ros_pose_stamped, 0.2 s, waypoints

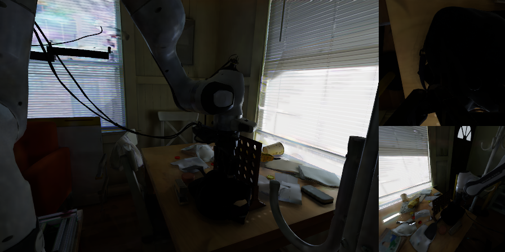R 541 78 131, 0 -1 -100, 15 99 -1, 52. Camera 188 -392 430, 41 89 -21, 91 -42 2
pose: {position: {x: 0.5407, y: 0.0778, z: 0.1308}, orientation: {x: 0.074, y: 0.997, z: -0.005, w: 0.002}}
gripper: {position: 0.0518}

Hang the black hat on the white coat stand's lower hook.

pose: {position: {x: 0.5354, y: 0.0716, z: 0.2035}, orientation: {x: 0.079, y: 0.997, z: -0.023, w: -0.001}}
gripper: {position: 0.0118}
